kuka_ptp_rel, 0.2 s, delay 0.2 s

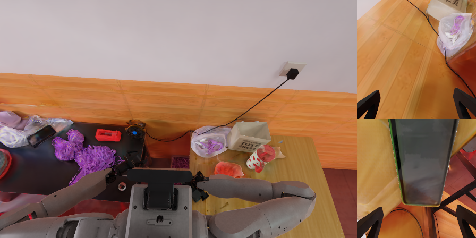R joints -46 -67 94 141 75 39 62, 256 -145 56, 18 12 -98, -59 81 -1, 90. L joints -8 72 -41 -120 -26 -22 -27, 381 154 156, 53 -84 8, -33 -30 -90, 89. Camera 27 -42 1232, 49 -1 -87, 1 -100 2

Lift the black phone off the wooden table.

R: PTP_REL {A1 0.42, A2 0.30, A3 0.30, A4 -0.58, A5 0.79, A6 -0.17, A7 -0.45}
R: GRIP(89.9)
L: PTP_REL {A1 0.40, A2 -0.69, A3 -0.22, A4 0.33, A5 -1.84, A6 -0.84, A7 -0.08}
L: GRIP(89.9)
